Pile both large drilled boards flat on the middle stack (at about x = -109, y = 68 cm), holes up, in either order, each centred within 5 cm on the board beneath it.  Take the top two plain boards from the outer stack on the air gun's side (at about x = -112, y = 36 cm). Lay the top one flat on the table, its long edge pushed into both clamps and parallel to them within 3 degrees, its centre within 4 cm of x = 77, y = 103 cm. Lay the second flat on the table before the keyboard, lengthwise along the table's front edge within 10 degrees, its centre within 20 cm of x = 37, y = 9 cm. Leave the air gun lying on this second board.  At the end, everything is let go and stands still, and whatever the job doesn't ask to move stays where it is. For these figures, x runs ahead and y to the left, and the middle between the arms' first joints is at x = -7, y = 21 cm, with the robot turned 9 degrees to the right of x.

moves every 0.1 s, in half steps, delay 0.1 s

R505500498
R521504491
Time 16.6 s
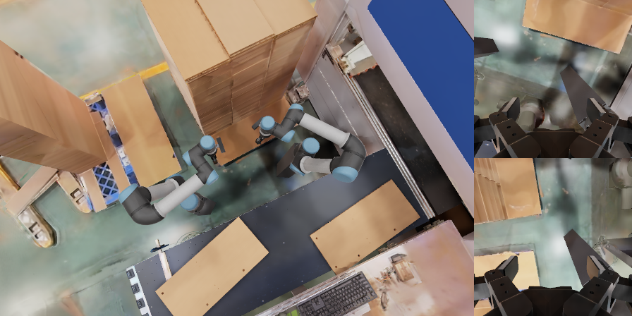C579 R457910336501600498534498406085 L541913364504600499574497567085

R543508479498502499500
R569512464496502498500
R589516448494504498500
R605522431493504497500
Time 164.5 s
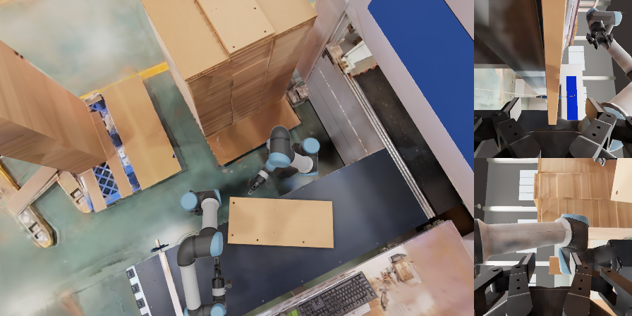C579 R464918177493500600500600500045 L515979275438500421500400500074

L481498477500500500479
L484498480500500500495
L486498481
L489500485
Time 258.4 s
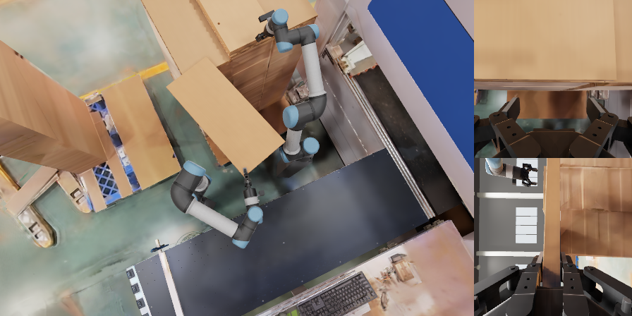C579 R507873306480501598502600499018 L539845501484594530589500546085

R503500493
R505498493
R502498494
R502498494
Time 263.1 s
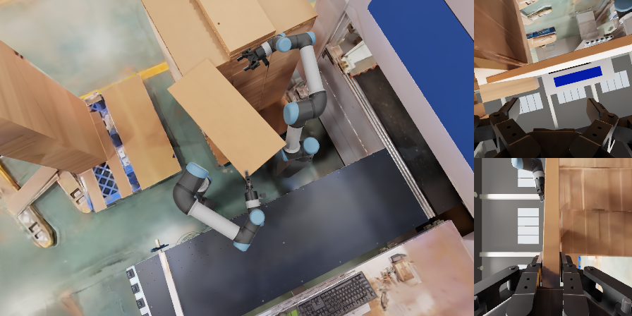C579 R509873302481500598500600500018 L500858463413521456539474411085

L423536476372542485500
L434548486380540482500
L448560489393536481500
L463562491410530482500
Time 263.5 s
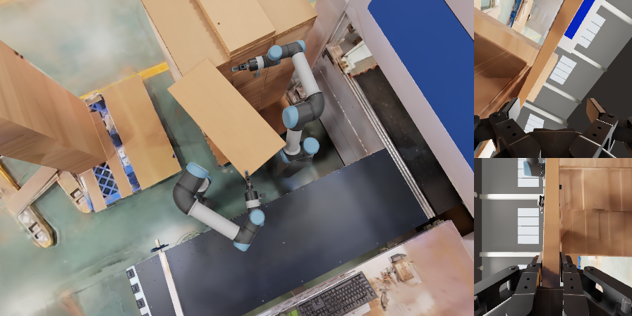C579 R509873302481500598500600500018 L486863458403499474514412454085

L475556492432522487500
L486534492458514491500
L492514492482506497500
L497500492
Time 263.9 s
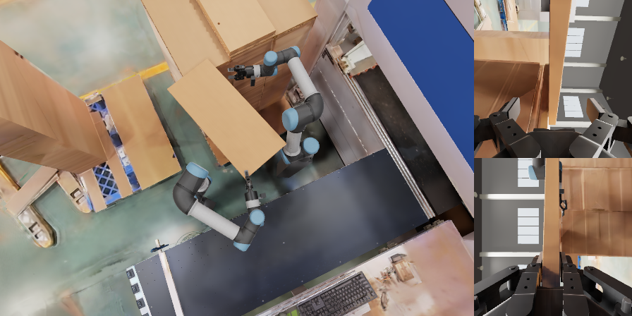C579 R509873302481500598500600500018 L481874458400500490501400499085

L497496492
L498494495
L498496495
L500496496
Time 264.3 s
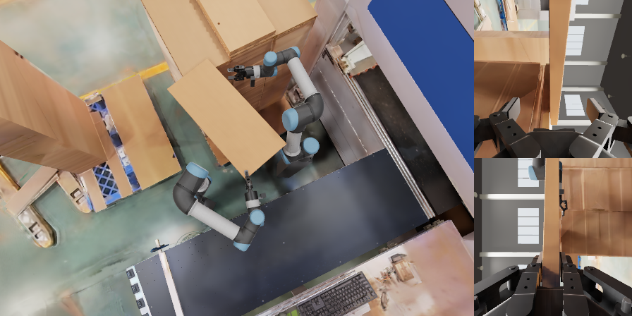C579 R509873302481500598500600500018 L481874458400500491500400501085

L499498497
hold
hold
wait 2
L488500502500500500460
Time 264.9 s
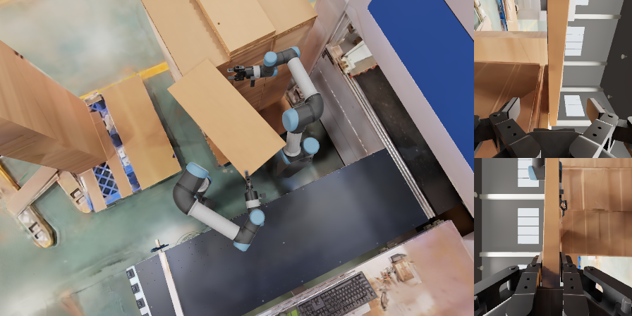C579 R509873302481500598500600500018 L481874457400500491500400500085

L475498503500500500460
L466500503500500500463
L465500505500500500479
L474502504500500500495
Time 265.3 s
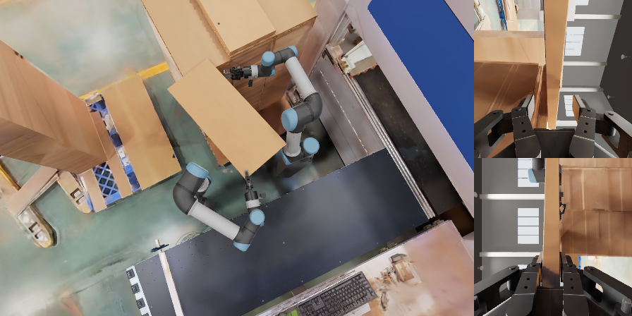C579 R509873302481500598500600500018 L477873457400500491500400500050

L476502505
L477502503
L472502504
L475502503
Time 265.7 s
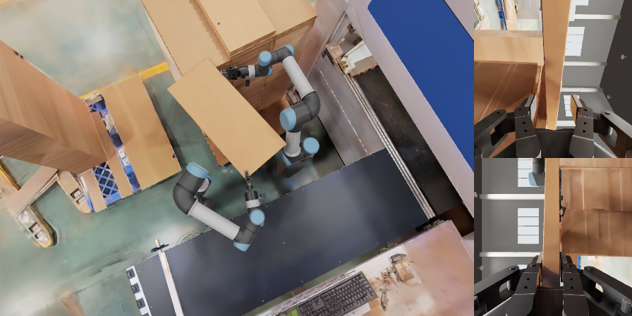C579 R509873302481500598500600500018 L473873458400500491500400500045

L477504503
L481504505
L485504505
L486502503
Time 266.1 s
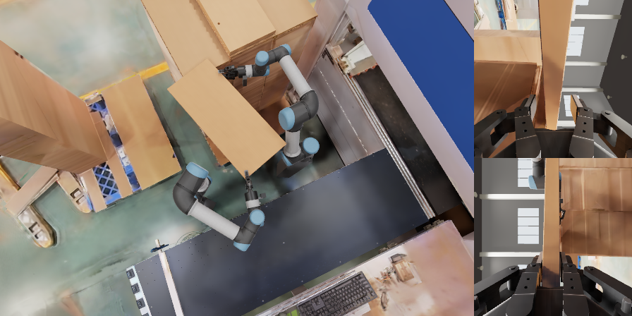C579 R509873302481500598500600500018 L468873458400500491500400500045

L487502501
L485502500
L487504501
L488504502
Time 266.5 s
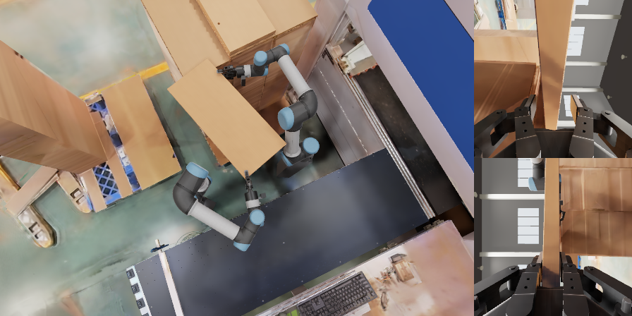C579 R509873302481500598500600500018 L466873458400500491500400500045

L490504502
L490504502
L490504502
L492504503
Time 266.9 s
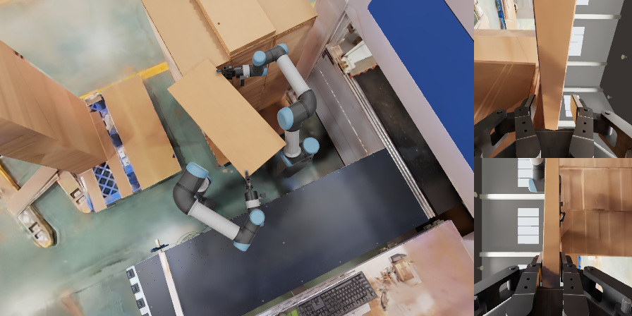C579 R509873302481500598500600500018 L464873458400500491500400500045

L493504501
L493504501
L493504501
L493504501
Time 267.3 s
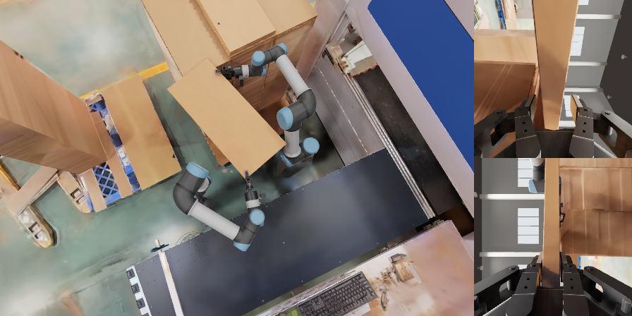C579 R509873302481500598500600500018 L463873458400500491500400500045

L493504501
L493504501
L494504504
L495504502
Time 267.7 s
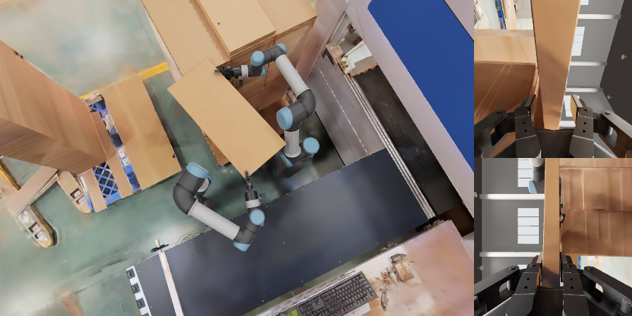C579 R509873302481500598500600500018 L462873458400500491500400500045

L493504501
L493502501
L495502502
L497504503500500500460
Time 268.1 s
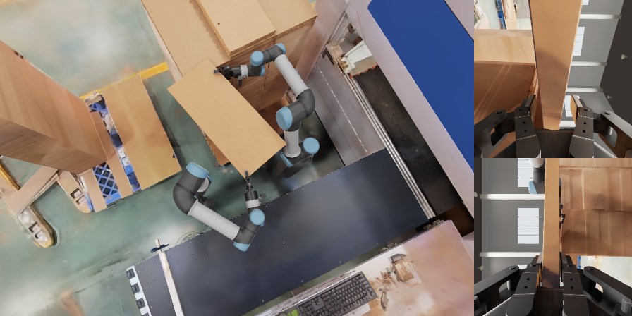C579 R509873302481500598500600500018 L461873458400500491500400500045

L499504502500500500460
L499504502500500500460
L499504502498500499474
L499502502500500500483
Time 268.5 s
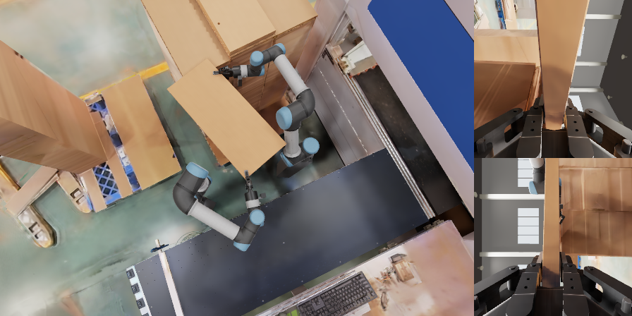C579 R509873302481500598500600500018 L461873458400500491500400500018

L500498500500500500482
L500498500500500500483
hold
hold
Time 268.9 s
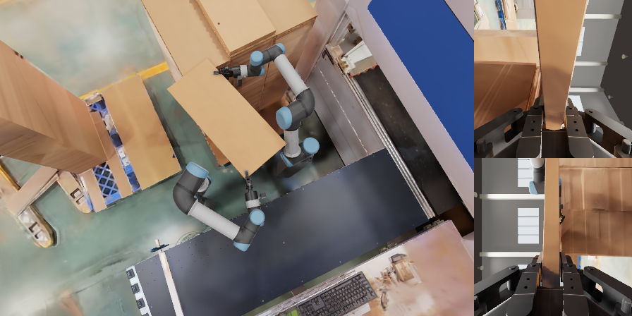C579 R509873302481500598500600500018 L461874458400500491500400501017

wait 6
R502496496 L502494496
R505492493 L503490493
R509488484 L507486483
R514486478 L512482477
R516486472 L514480471
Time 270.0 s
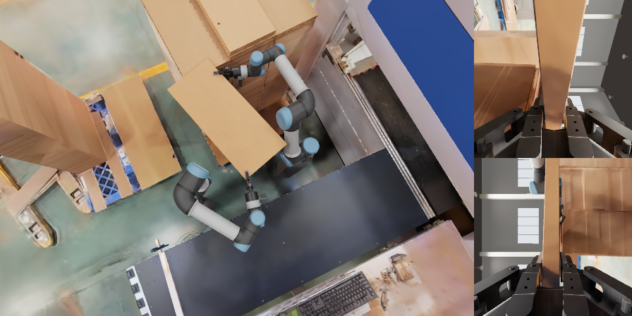C579 R509872301480500598500600500018 L461873457400500491500400501017

R513490479 L510484480
R513496479500498500490 L509488478
R516498476 L510490476
R519498469 L515488469502498501490
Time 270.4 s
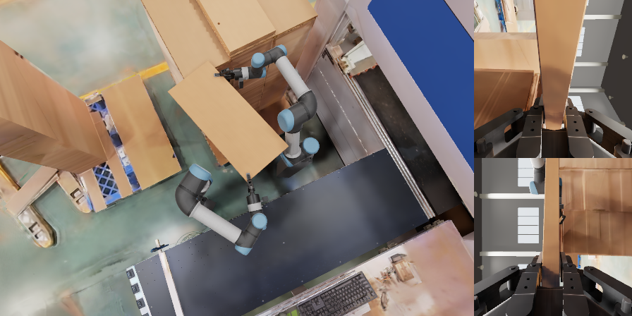C579 R511870298480500598500600500018 L463872453400500490500400501017

R519496469 L515488469
R519496471 L515488469
R519496471 L515488469
R519496471 L515488469
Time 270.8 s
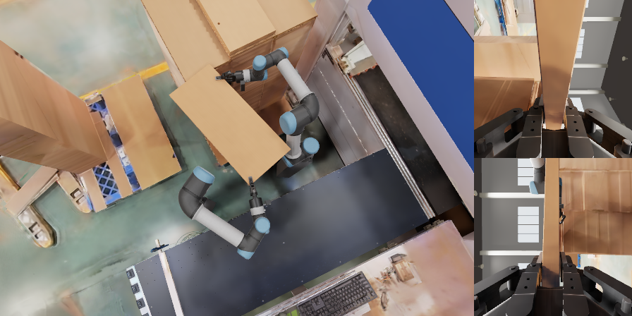C579 R515869292479500598500600500018 L465871447401500489500400501017

R517498475 L513490473
R517500475500498500490 L512492472
R518502473 L512494472
R519502469 L513496469
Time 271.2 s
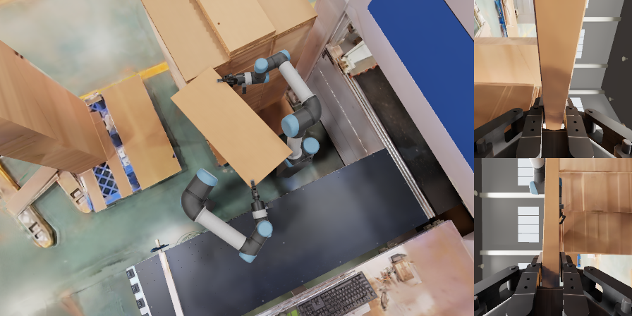C579 R517869288479500598500600500018 L467871443401500489500400501017

R519502471 L513498469502498501490
R519504471 L513498469
R519504471500498500490 L513498469
R519504469 L513496469
